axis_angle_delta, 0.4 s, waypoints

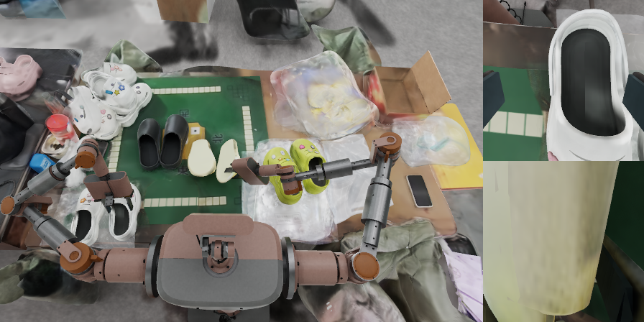R 411 -8 822, 27 70 -66, -25 -61 -75, 36. L 241 413 846, -38 -10 -92, -11 99 -7, 78. Camera -141 -40 1900, 49 -1 -87, 1 -100 2

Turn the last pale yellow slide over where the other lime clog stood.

right position: -0.5 -0.1 -4.7; rotation: 0.88 -0.47 0.02 2.2; gripper: 0.0
left position: -0.1 0.0 0.0; rotation: 0.35 0.05 -0.93 0.4; gripper: 7.8
